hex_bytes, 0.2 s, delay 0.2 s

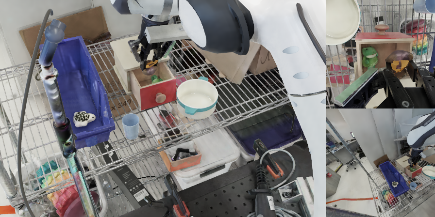R -41 714 850, -14 99 -6, -90 -15 -41, 32. Camera 856, 0 73 69, 100 0 0

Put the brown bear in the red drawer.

7FB8037FE7F8801806FF5
